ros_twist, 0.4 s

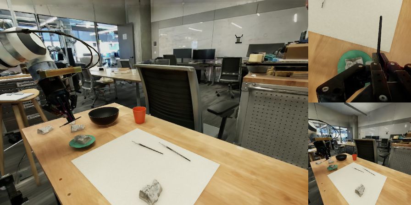R 423 136 151, 16 -41 -90, -96 -28 -4, 4. Camera 240 -468 387, 70 64 -31, 67 -74 -2

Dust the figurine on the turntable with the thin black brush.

twist: {linear: {x: 0.084, y: -0.035, z: 0.016}, angular: {x: -0.52, y: -0.12, z: 0.09}}
gripper: {position: 0.000}
